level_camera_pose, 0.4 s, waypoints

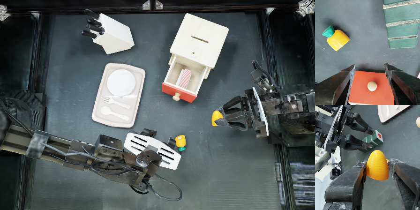R 170 543 81, -92 37 -9, 18 64 75, 27. L 20 625 36, 25 91 34, -92 10 39, 41. Camera 701, 1 98 21, 100 -1 0
R542636270408537491518564575027 L505656259525591534408510539041

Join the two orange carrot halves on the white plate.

R535627273401504486499594534016 L520657254500600498400500495042
